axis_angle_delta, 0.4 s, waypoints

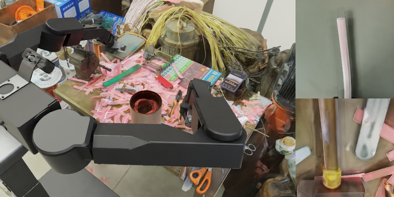R 441 -326 144, -1 0 -100, -26 97 1, 58. L 700 326 29, 55 6 -83, -82 -12 -56, 8. Camera -156 -570 930, 54 42 -73, 61 -79 0

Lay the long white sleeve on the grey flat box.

right position: 0.0 0.0 0.0; rotation: -0.13 0.54 0.83 0.1; gripper: 5.8
left position: 0.3 0.0 0.4; rotation: 0.62 -0.75 0.22 0.4; gripper: 0.0
